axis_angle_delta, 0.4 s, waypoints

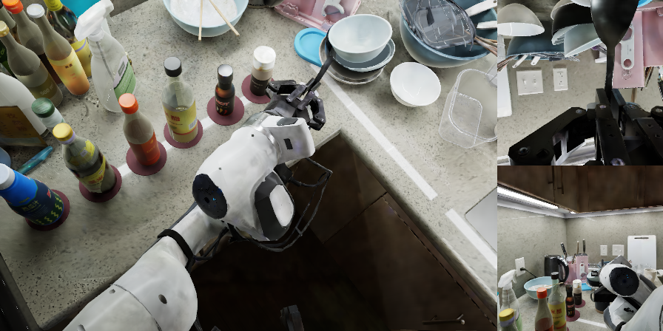R 586 9 204, 75 -59 -30, 63 77 6, 10. Camera 156 201 853, 37 -8 -92, -4 -100 7

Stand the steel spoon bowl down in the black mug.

position: 0.7 -0.1 -3.8; rotation: -0.73 -0.68 0.07 3.9; gripper: 0.0
